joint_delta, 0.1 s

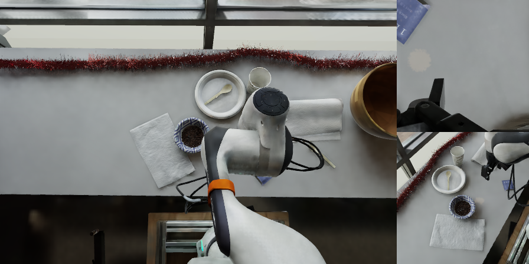R joints -6 -22 -3 -151 -5 123 8, 357 -69 192, -14 -4 -99, 21 97 -7, 88. Camera 265 83 940, 19 0 -98, -1 -100 0

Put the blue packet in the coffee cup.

R464459481422505565551500
